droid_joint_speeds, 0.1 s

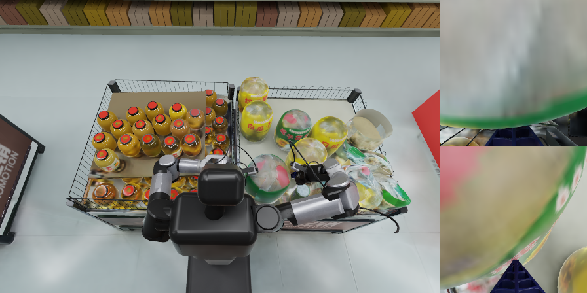R joints 72 -118 -33 -85 8 -50 -28, 317 -425 249, 26 55 -80, 92 -39 3, 0. L joints -73 23 -67 -106 59 66 75, 276 -171 243, 7 -55 -83, -99 -14 1, 0. Camera -184 -25 1480, 49 1 -87, 2 -100 0

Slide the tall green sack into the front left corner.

[-0.15, 0.14, 0.03, -0.14, 0.28, 0.05, 0.18, 1.00, -0.02, 0.00, 0.02, 0.09, 0.07, -0.02, 0.10, 1.00]
